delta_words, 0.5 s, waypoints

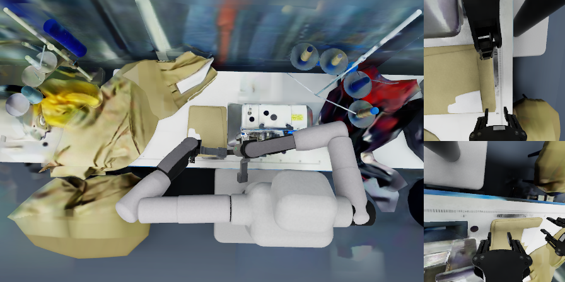R 68 1354 154, -33 94 9, -94 -32 -13, 38. L -99 1358 139, -6 100 -1, -5 -2 -100, 39. Camera 1416, 0 99 15, 100 0 0

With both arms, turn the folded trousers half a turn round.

R down 37 away 1 cw 1 tipleft 1 open 1 L left 2 down 34 away 1 tipaway 1 cw 1 close 1
